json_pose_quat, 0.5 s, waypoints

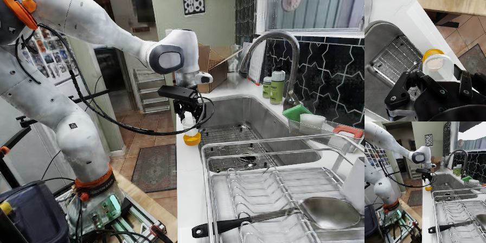R 353 -172 334, -1 4 -100, -5 100 4, 73. Camera -129 -634 676, 62 65 -44, 67 -73 -13
{"arm": {"position": [0.353, -0.172, 0.334], "rotation": [0.006, 0.027, -0.999, -0.020], "gripper": 0.073}}

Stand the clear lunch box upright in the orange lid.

{"arm": {"position": [0.353, -0.172, 0.318], "rotation": [0.006, 0.025, -0.999, -0.021], "gripper": 0.040}}
